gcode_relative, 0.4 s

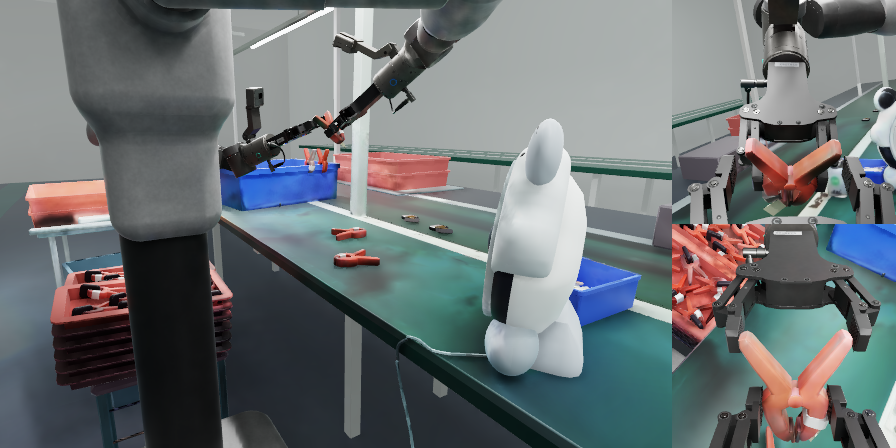R 366 96 242, -33 73 -59, 82 53 19, 42. L 342 132 258, 45 -82 36, -83 -53 -18, 71. Camera -93 -682 242, 50 84 -23, 86 -51 0

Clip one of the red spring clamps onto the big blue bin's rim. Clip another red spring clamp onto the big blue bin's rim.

T1 G91 G1 X-0.2 Y0.1 Z0.1 A0.0 B0.0 C0.0 S0.0
T2 G91 G1 X6.0 Y-10.9 Z4.5 A0.4 B-0.2 C0.0 S50.7
